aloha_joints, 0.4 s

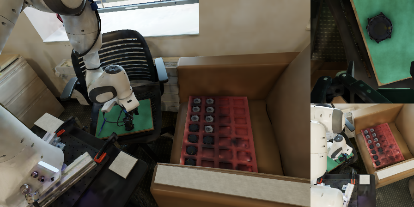R joints -5 59 9 -130 37 191 33, 406 -12 -187, -1 2 -100, 94 33 0, 87. Camera 21 -546 545, 52 48 -71, 52 -83 -19
[-0.093, 1.033, 0.159, -2.271, 0.639, 3.326, 0.574, 0.99]

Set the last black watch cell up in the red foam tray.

[-0.021, 1.001, 0.178, -2.322, 0.687, 3.365, 0.623, 0.99]
